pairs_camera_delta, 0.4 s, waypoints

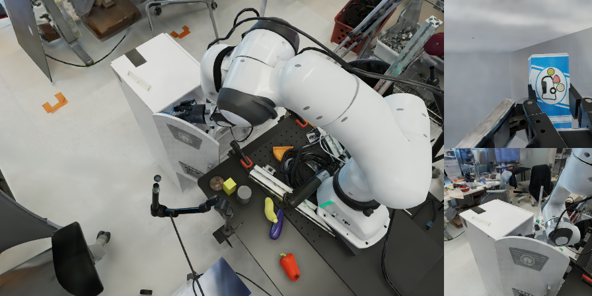R -201 -135 1156, -91 -6 41, -27 84 -48, 37. Camera 1281, 0 -46 -89

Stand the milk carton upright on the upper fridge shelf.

position x=-18 y=-3 z=+26 rotation rx=+2.1 ry=+2.2 rz=+3.3 grip=-36
